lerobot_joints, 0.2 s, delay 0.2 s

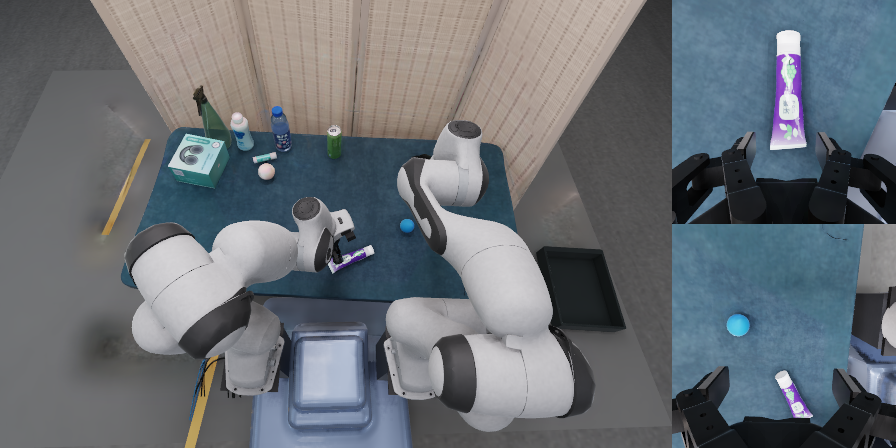R joints -1 -40 -1 -154 0 112 46, 322 -257 292, -4 1 -100, -100 3 4, 85. L joints -22 -17 -26 -169 -43 163 14, 271 3 119, 9 -22 -97, -92 -39 0, 53. Camera -194 1 1189, 46 0 -89, 2 -100 1
{"right_j1.pos": -0.5, "right_j2.pos": -39.9, "right_j3.pos": -1.1, "right_j4.pos": -154.2, "right_j5.pos": -0.2, "right_j6.pos": 111.9, "right_j7.pos": 45.7, "right_grip.pos": 100, "left_j1.pos": -22.5, "left_j2.pos": -16.8, "left_j3.pos": -26.4, "left_j4.pos": -168.9, "left_j5.pos": -42.9, "left_j6.pos": 162.7, "left_j7.pos": 13.9, "left_grip.pos": 62}

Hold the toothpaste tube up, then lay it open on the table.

{"right_j1.pos": -0.5, "right_j2.pos": -39.9, "right_j3.pos": -1.1, "right_j4.pos": -154.2, "right_j5.pos": -0.2, "right_j6.pos": 111.9, "right_j7.pos": 45.7, "right_grip.pos": 100, "left_j1.pos": -24.9, "left_j2.pos": -12.7, "left_j3.pos": -26.3, "left_j4.pos": -168.3, "left_j5.pos": -47.5, "left_j6.pos": 167.4, "left_j7.pos": 15.5, "left_grip.pos": 62}
